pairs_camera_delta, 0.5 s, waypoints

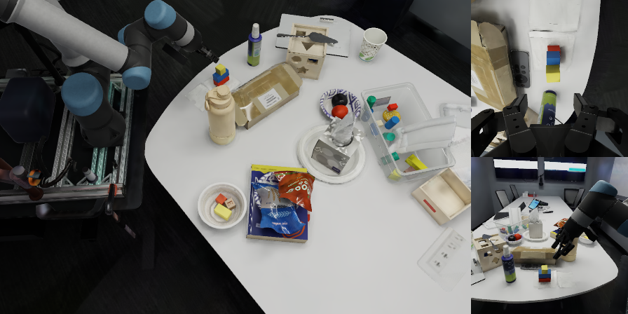R -93 -358 1238, 43 14 89, -69 -59 42, 60. Camera 1116, 0 -46 -89

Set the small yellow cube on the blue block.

position x=+1 y=-1 z=-1 rotation rx=+0.0 ry=+0.1 rz=-0.1 grip=+1
